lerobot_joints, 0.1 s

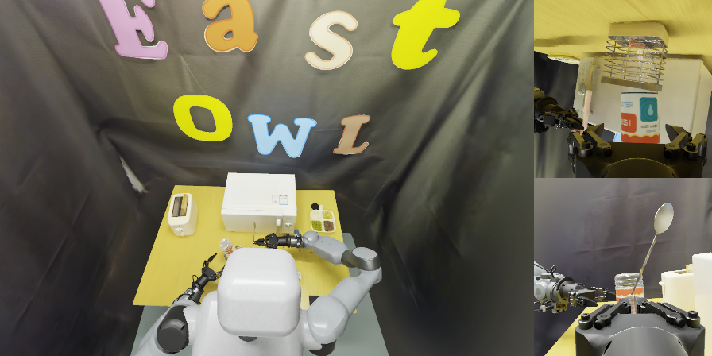R joints 1 44 -78 76 80 36 -57, 412 25 211, -9 100 -2, 99 9 -8, 9. L joints 104 -51 -26 -105 146 29 -20, 342 198 156, 84 -54 -7, 52 84 -15, 88. Camera -72 -51 1382, 62 2 -78, 3 -100 0
{"right_j1.pos": 1.2, "right_j2.pos": 43.6, "right_j3.pos": -78.0, "right_j4.pos": 76.0, "right_j5.pos": 79.6, "right_j6.pos": 35.9, "right_j7.pos": -57.3, "right_grip.pos": 10, "left_j1.pos": 104.0, "left_j2.pos": -50.7, "left_j3.pos": -26.1, "left_j4.pos": -104.8, "left_j5.pos": 145.9, "left_j6.pos": 28.5, "left_j7.pos": -20.3, "left_grip.pos": 99}

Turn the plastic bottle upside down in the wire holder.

{"right_j1.pos": 1.1, "right_j2.pos": 44.7, "right_j3.pos": -77.9, "right_j4.pos": 75.7, "right_j5.pos": 79.0, "right_j6.pos": 36.0, "right_j7.pos": -56.7, "right_grip.pos": 0, "left_j1.pos": 104.1, "left_j2.pos": -50.7, "left_j3.pos": -26.2, "left_j4.pos": -104.9, "left_j5.pos": 145.9, "left_j6.pos": 28.5, "left_j7.pos": -20.3, "left_grip.pos": 100}
